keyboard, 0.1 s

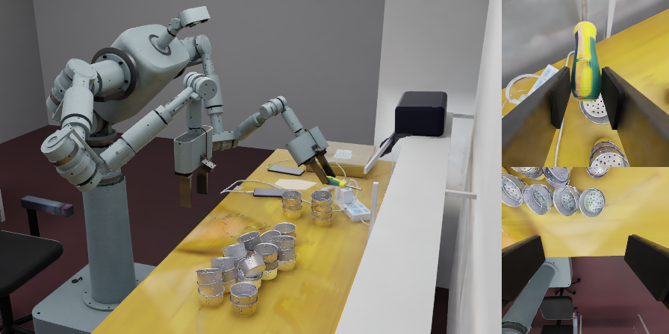R -152 590 1393, -3 100 1, -35 0 -94, 88. L 267 707 1828, 53 78 -32, -68 16 -72, 33. Camera 887, 0 34 94, 100 0 0

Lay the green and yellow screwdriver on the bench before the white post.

L> d3 f6 s13 i2 e2 l1 x11
